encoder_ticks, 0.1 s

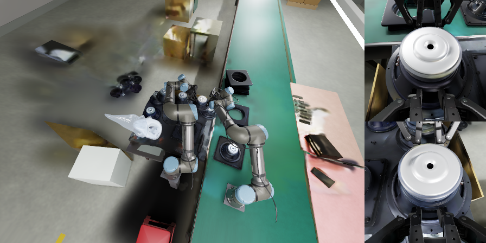R joints -57 -143 -53 -56 118 -52, 752 194 144, 0 57 -82, 100 -1 -1, 32. L joints -66 -133 -62 -90 59 -242, 754 320 149, 0 -57 -82, -100 1 0, 32. Camera -263 91 1304, 51 19 -84, 37 -93 1
1396,423,1450,1413,3392,1456,32,1298,536,1345,1025,2724,-701,32

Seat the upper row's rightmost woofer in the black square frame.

1402,455,1396,1444,3392,1463,32,1302,565,1296,1042,2725,-694,32
